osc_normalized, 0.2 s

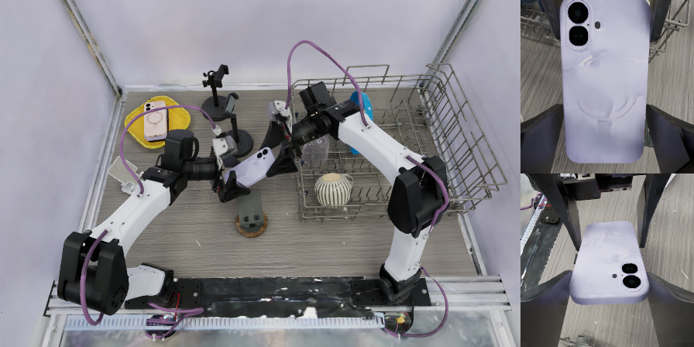R 293 22 225, -27 91 -31, 96 23 -16, 76. L 271 88 181, 23 -91 -35, -96 -28 10, 86. Camera -173 32 968, 50 1 -87, -1 -100 -1

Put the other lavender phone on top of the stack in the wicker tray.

[0.000, 0.000, 0.000, -0.001, -0.006, -0.002, 0.19, 0.003, 0.000, -0.007, 0.004, 0.007, 0.001, -0.06]
